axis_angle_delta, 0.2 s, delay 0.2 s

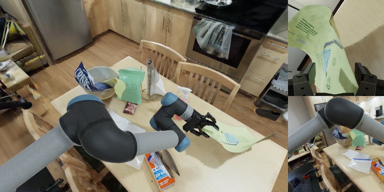R 857 -282 147, 29 -81 -50, -55 29 -78, 55. Camera 298 -327 917, 49 45 -75, 67 -74 0

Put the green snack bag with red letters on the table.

position: -0.9 2.6 1.3; rotation: 0.10 -0.88 0.45 0.3; gripper: 5.5
